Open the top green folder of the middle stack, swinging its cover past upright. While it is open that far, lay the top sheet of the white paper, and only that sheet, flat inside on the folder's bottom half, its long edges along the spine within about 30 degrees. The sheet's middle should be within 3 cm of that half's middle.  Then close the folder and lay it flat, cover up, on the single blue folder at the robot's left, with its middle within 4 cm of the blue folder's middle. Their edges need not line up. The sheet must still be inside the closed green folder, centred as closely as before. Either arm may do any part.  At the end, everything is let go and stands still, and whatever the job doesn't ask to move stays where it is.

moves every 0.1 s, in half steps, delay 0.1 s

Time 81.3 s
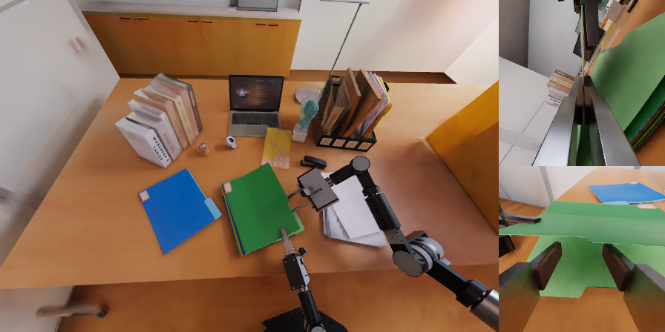C557 R547662309421552467461500592045e640651262 L542663288476496597540591513001e507690155 E500532

Le491502503
hold
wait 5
R510494501501502498500 L498494499503500497499
R520488502501502496500 L496488499504500493500
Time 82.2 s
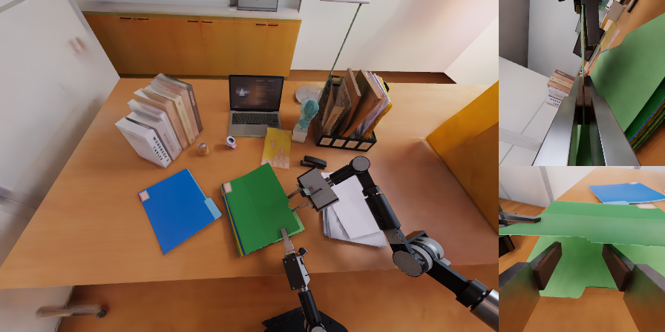C557 R548661308422553468462500592045e640651262 L542663288476496597541590514001e507690155 E500532

R524488503502504494500 L496486499502500492499
R526488504502504492500 L496486499502500492500
R527488502504504493500 L496486499503500490500
R524486503504504493500 L496486499503500490500
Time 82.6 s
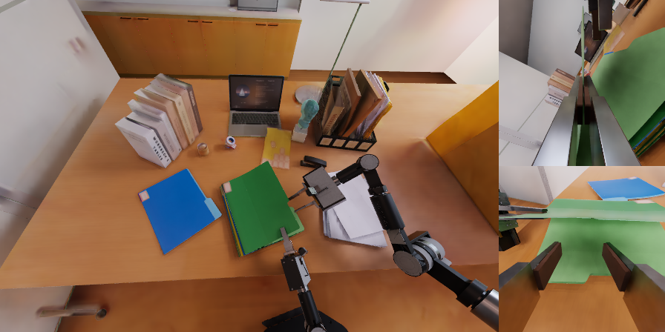C557 R553658309423557471464500593045e642652262 L541660288475495597547587516001e507690155 E500532

R524488503502504492500 L496484499505500491500
R522490502502504494500 L498486499504500493500
R520488502504504495500 L496488499502500492499
R522488502504504495500 L495488496503500490499
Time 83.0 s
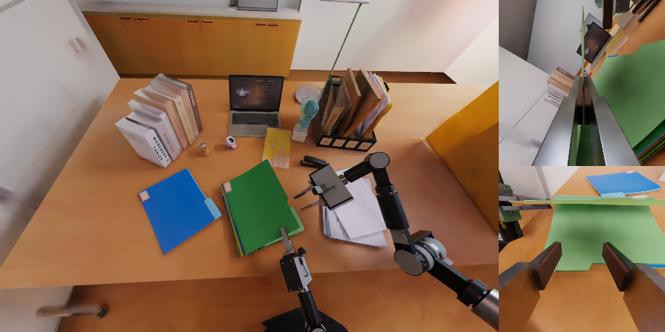C557 R558656309426561474467500594045e643652263 L540657287475494597552583518001e507690155 E500532

R524488503502504492500e517500511 L497488497503500490500
R526488504502504492500e517498513 L496488499502500492500
R526486505504504493500 L494486498504500493500e492500506
R524486503502504494500 L494486498505500491499e490502505
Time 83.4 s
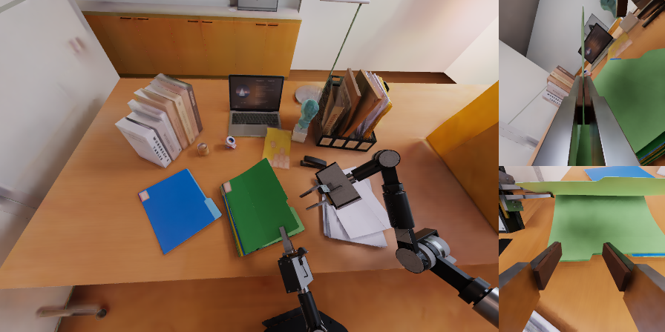C557 R563653310428566477470500595045e646652264 L539654287475494596557579520001e507690155 E500532

R524486503502504494500 L496486499503502490500
R522488504504502495500 L496490499502500492500
R522488502504502495500 L494490498502500492500
R524488503502504492500 L495488496502500492500
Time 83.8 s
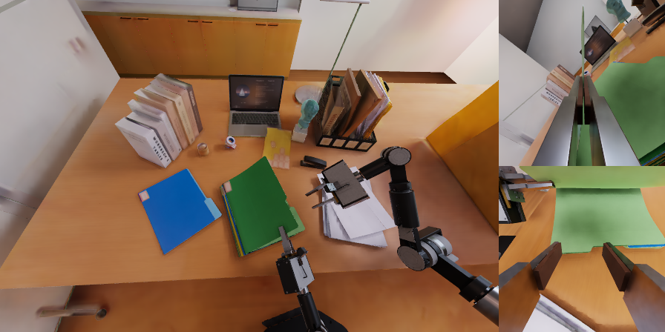C557 R568650310431569480472499596045e647652266 L538652287475493597562575522001e506690156 E500532

R524488503502504492500 L493488496505500491500
R524486503504504493500 L492488498505500491500
R524486503504504493500 L494488498502500492500
R524486503502504494500 L494488498503500490500
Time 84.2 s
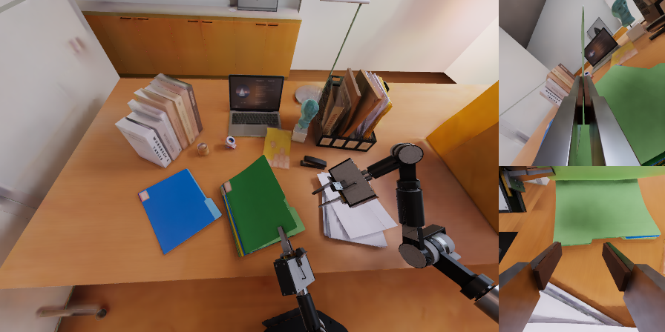C557 R574648310434573484475499597045e648651268 L537649286474492596567571524001e506690156 E500532

R526486504502504494500 L492488498503500490500
R522488504504504495500 L494490498502500492500
R522490504504504495500 L495490496504500493500e490500507
R524490503502504492500 L493490496504500493500e490502507
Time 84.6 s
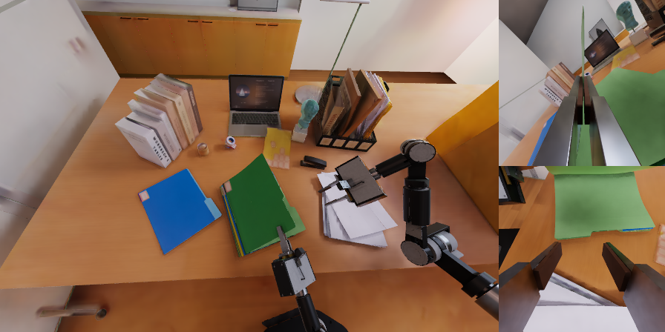C557 R578645311437576487477498597045e650649269 L536647285473492596571565525001e506690156 E500532

R526490505502504492500 L492488498502500492500
R526488505502504492500 L492488498503500490500
R528488504502504492500e497492503 L492488498503500490500
R526488505504504493500e495492503 L490490497503500490500
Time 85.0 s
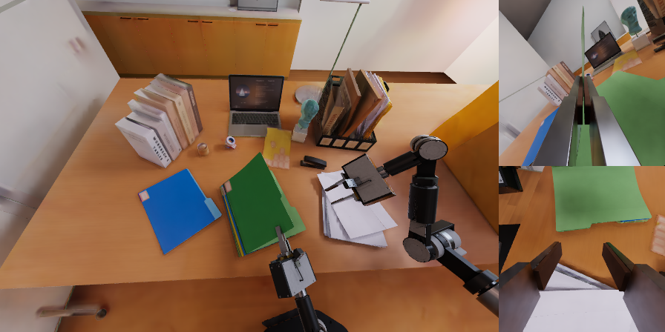C557 R585643312441580490480498598045e651648271 L534645285473491596575560527001e506690156 E500532

R524488505504504495500 L491490495505500491500
R522490504502504494500 L493492496504500493499
R522494504506502495500 L492492498502500492500
R526494505507500496500 L492490498502500492500
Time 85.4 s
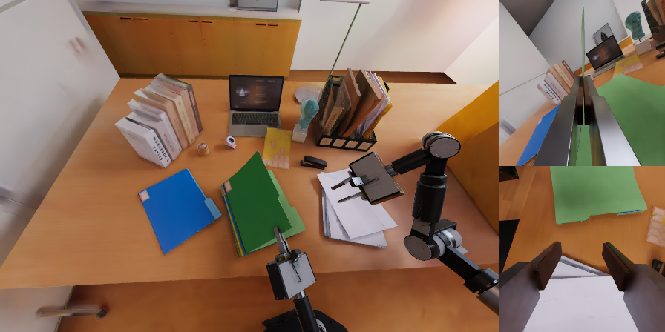C557 R589641313444583494482495598045e652646272 L532643284473491596579555528001e505690156 E500532

R527494508507500496500 L490490497502500492500e492500506
R527492508509502497500 L490490497503500490500e489500507
R527494506509502497500 L491488495505500491500
R527494508507500496500e504500501 L491490495505500491500
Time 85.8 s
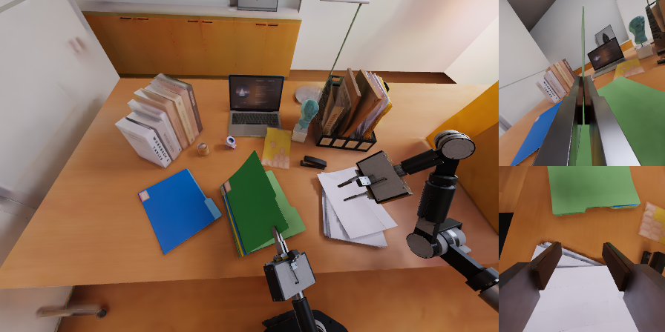C557 R595640314447585499483490598045e655646274 L530641283472490595582549529001e504690156 E500532

R529494508507500496500e502498501 L490490497502500492499
R522494504507502498500 L492492498502500494500
R523496507507502496508 L490492497502500492500
R527496508507500496508 L488492497503500490500
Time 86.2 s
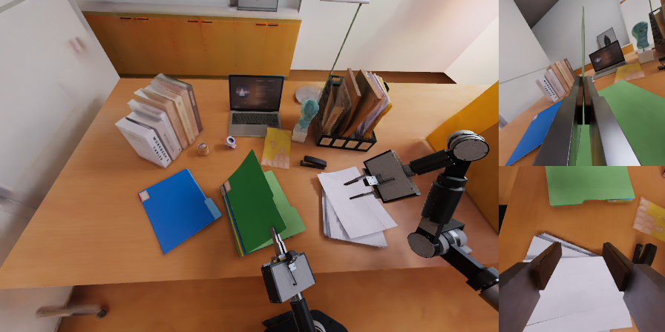C557 R600639315449586504483485597049e656647274 L528639283471490595585543530001e504691156 E500532

R527496508507500496500 L489492495505500491500
R526498510509500497500 L491492495505500491500
R528498510509500497500 L490492497502500492499
R529498508507502496500 L488492497502500492500
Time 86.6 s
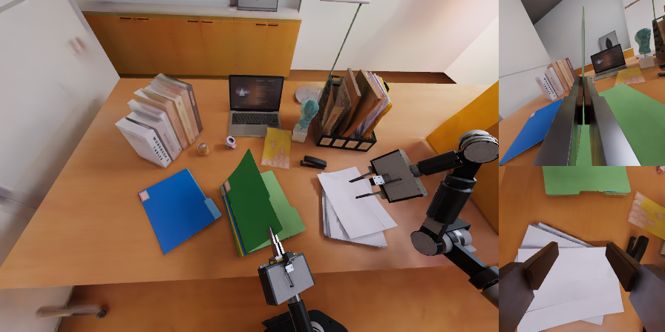C557 R606638317451587510482479596052e660647275 L526637282471489595588537531001e503691156 E500532

R527496508507502496500e506502500 L489492495503500490499e490500505
R523496507507500496500e502502499 L491492495502500492500e489500507
R521498506507500498500 L490492497504500493500
R527498508507500498500 L488494497505500491500
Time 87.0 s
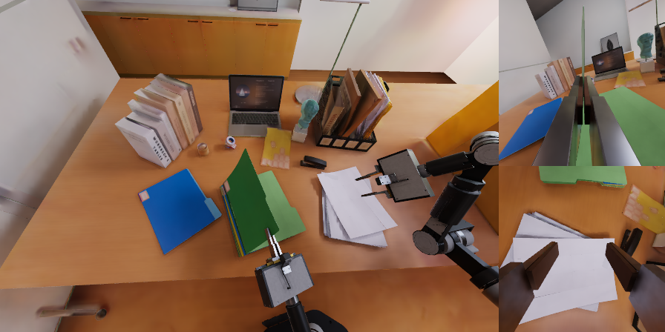C557 R611638319454587515482474595052e662647276 L524636281470489595590530532001e502691156 E500532

R529498508507500496500 L488494497502500492500
R526498510509502497500 L489492495502500492500
R526496510509502497500 L489492495503500490500
R529496508507500496500 L488494497503500490500
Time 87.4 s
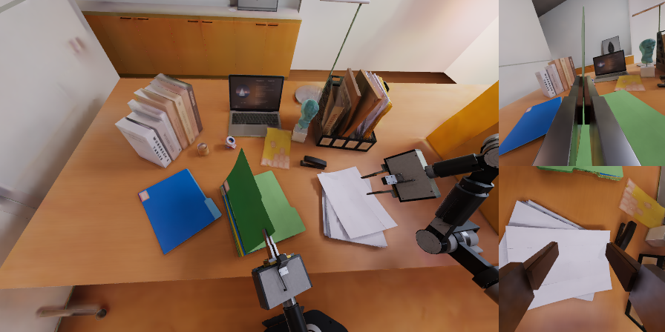C557 R617637321456587521482469593052e666648276 L521634280469489594591524533001e502691155 E500532

R529498508507500496500 L487494496503500490500
R523498507507500496500e504504499 L488494497504500493500
R523498507507500496508e502504499 L491496495504500493500e486502506
R525496507507500498508 L489496495502500492500
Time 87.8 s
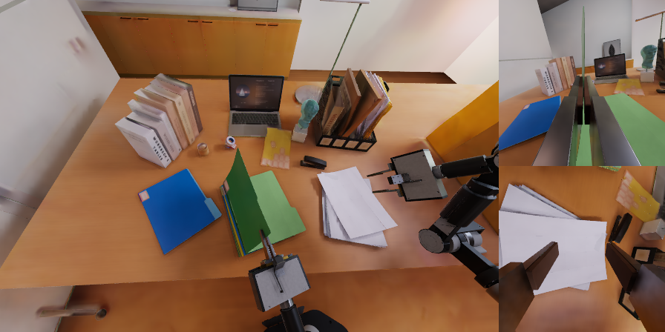C557 R622636322459587526481464591057e669649277 L519633279468488594593517533001e501692155 E500532

R528498510507502496500 L488494497502500492500
R526498510509502497500 L487494496503500490500
R527498508509500497500 L487494494503500490500
R529498509507500496500 L487496494504500493500
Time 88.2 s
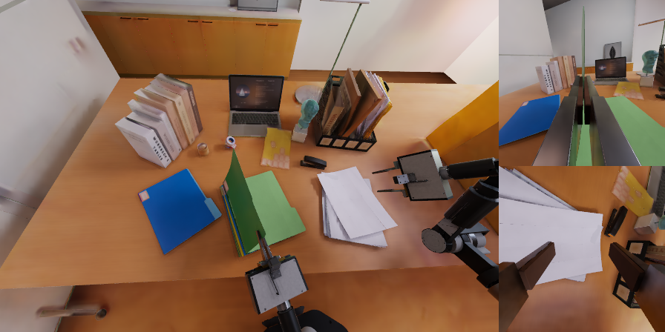C557 R628636324461587531481459589060e673650277 L516632278468488594594510534001e500692155 E500532

R529496509507500496500 L487496496504500493500
R523498507507500496500 L488496497502500492500
R523498507507502496500e507506498 L488498497502500492500
R527498508507502496500e507506496 L489498495503500490500
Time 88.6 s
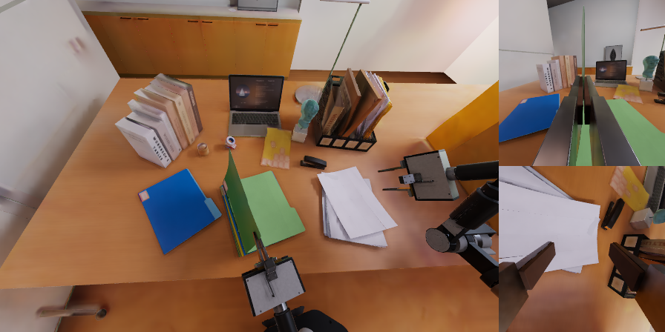C557 R633635326464586537480455587060e677650277 L514631277467488594594504534001e499692154 E500532

R527496508507500498500 L487498494503500490500
R527496508507500496500 L487498496502500492500e484502504
R527498508509500497500 L487498496502500492500e484502506
R529498509509500497500 L487496494505500491500
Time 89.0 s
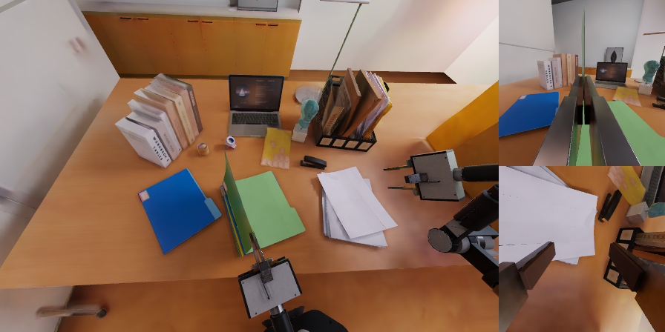C557 R639635328466584542479450584060e680651277 L511631276466488593594497534001e497693153 E500532

R529498509507502496500 L487496494505500491500
R523498507507502498500 L488498497502500492500
R523498507507500496508 L488500497502500492500
R527496508507500496508 L487500494502500492500
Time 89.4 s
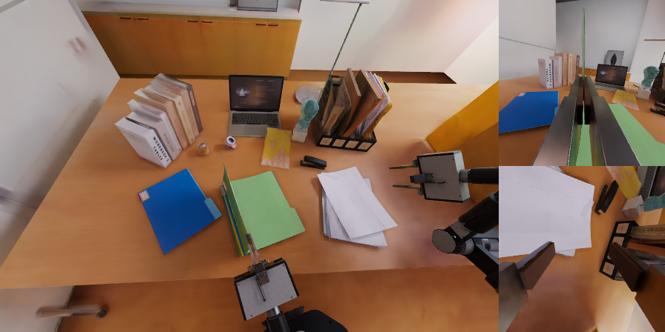C557 R644634329468582547478446581065e685653276 L508630275466488593594490533001e496693153 E500532

R529496509507500496500e512506495 L487500494502500492500
R529498509507500496500e510508495 L487500496505500491500
R527498508507502496500 L487500496505500491500
R527498508509502497500 L487500494502500492500
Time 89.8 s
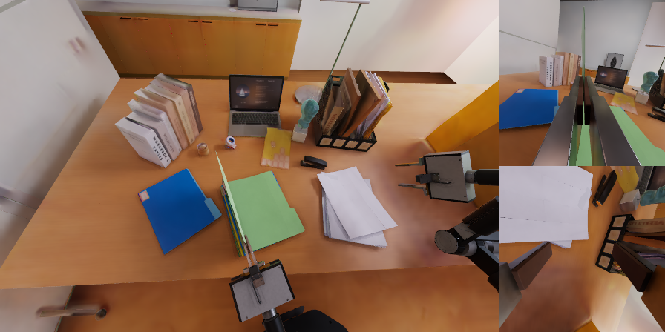C557 R650634331471580552477442578067e688654276 L505630274465488593593483533001e495694152 E500532

R527496508509500497500 L487500494503500490500
R523498507507500498500 L488500497502500492500e489500503
R525500507507500496505 L487500496502500492500e487502502
R527500506507500496505 L487500494505500491500
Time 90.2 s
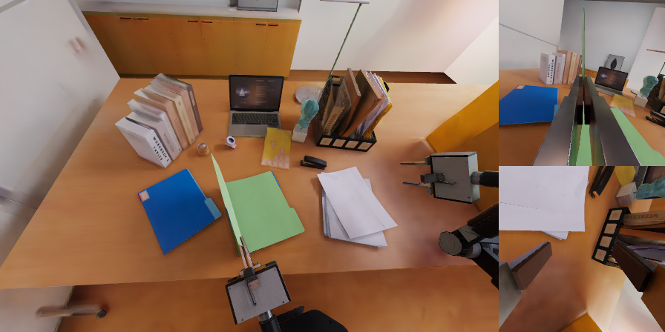C557 R655633333473578557475437574071e693655274 L503630273464488593592477533001e494694151 E500532

R527500506507502496500 L487502494505500491500
R529500507509502497500 L485502495503500490500
R529500507510500495500 L485502495503500490500
R529500507508500494500 L485502494503500490500
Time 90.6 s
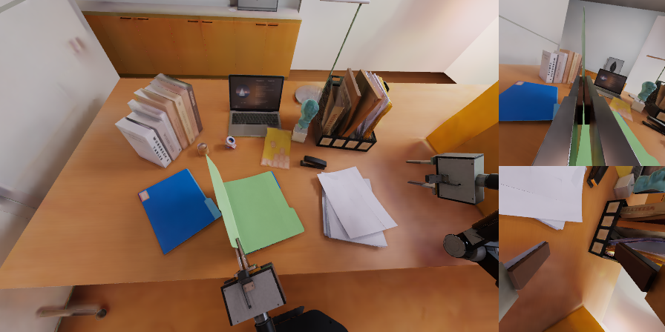C557 R661633334476574562474433570072e698657272 L500631272463488592590469532001e492694149 E500532

R527498506509502497500 L485502494503500490500
R516500503 L492500498
R514508496504498499500 L490502497502500494500
R517514492506494500500 L485504494505500491500
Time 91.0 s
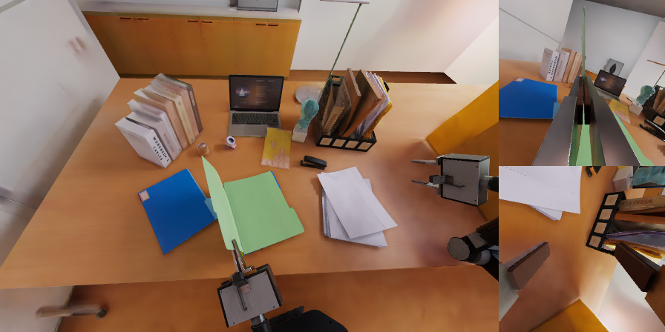C557 R665633335477571566473430566072e703660269 L497631271462488592588464531001e492695148 E500532

R522518490506494500500 L483504493505500489500
R522518490506494500500 L483504493503500488500
R522518490506494500500 L485504494503500488500
R520518489506494500500 L485504495503500488500e486502498
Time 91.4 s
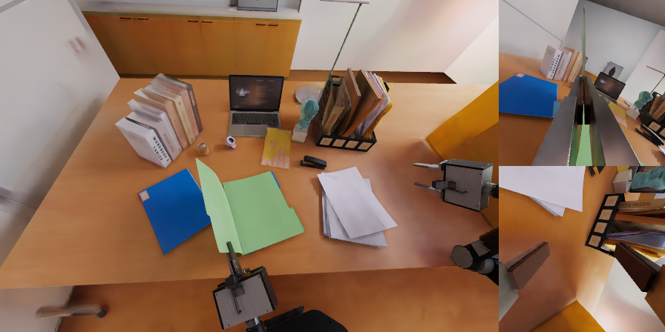C557 R669637333473568569469427561072e708665263 L494632270462489592584455530001e490695146 E500532

R512512493 L490504497e487500502
R507514492500498500500e525510480
R504518487502494501500e527516472
R505522483504494501500
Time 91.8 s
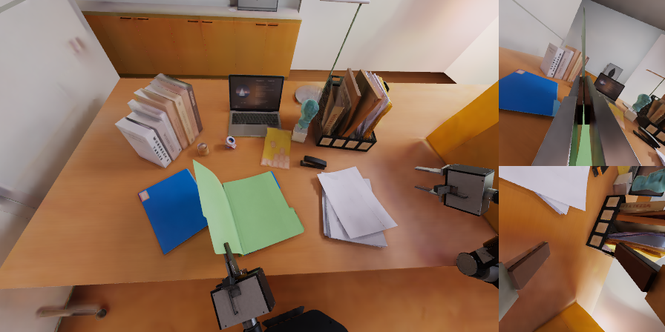C557 R671640331471566569468425558072e712669257 L493632269461489592583453530001e489695146 E500532

R506524481502494501500
R504524480502494501500
R503522482504494501500
R505524483502494501500
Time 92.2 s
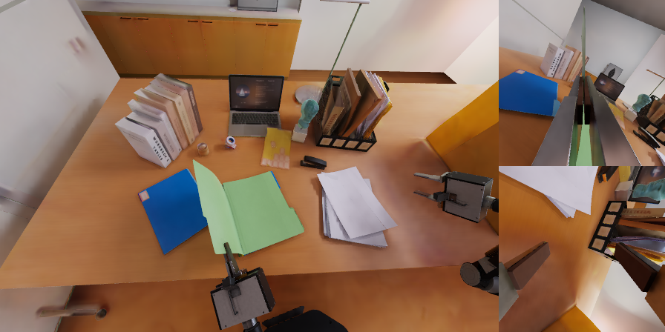C557 R672645327467564570466423554072e716674249 L493632269461489592583453529001e489695146 E500532

R505520485501494502500e527512466
R505518485501494502500e528512462
R505522483502494501500
R503524482502494501500
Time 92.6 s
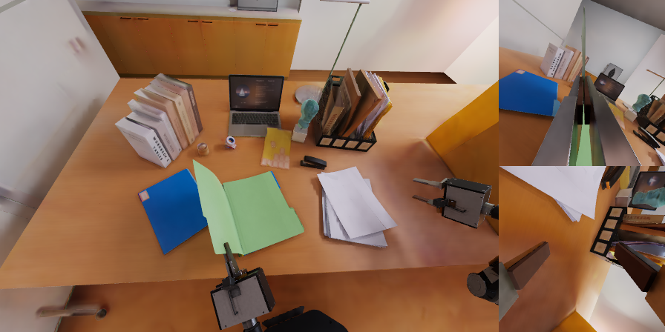C557 R673649324463562569464422551072e720677241 L493632269461489592583453529001e489695146 E500532

R503524482502494501500
R503522482502494501500
R503524482501494502500
R503524482501494502500e523512450
